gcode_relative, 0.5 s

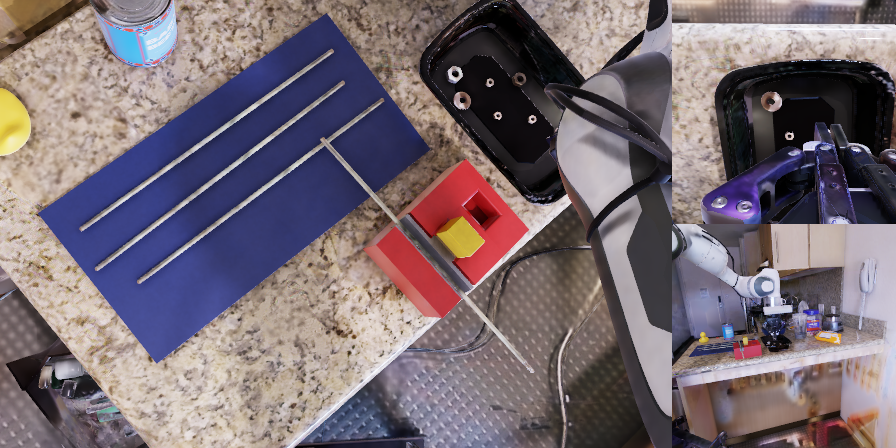R 610 -167 75, 2 0 -100, -61 79 -1, 6. Camera 455 200 708, 10 -19 -98, -2 -98 19

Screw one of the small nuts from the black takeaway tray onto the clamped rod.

G91 G1 X-78.1 Y0.8 Z13.2 A26.9 B-10.7 C-25.8 S0.0
